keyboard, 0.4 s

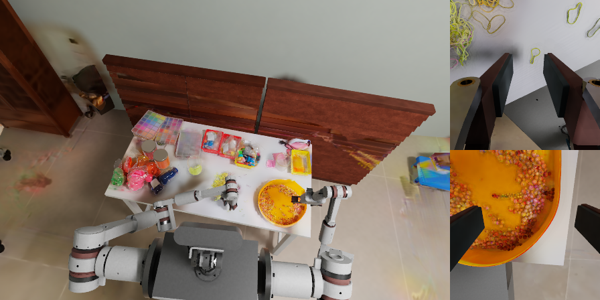R 415 1196 463, 1 97 23, 99 2 -12, 78. L 50 1274 474, 1 100 1, 75 0 -67, 29. Camera 1333, 2 84 54, 100 -3 0

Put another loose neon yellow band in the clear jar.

L> d5 f7 s7 e1
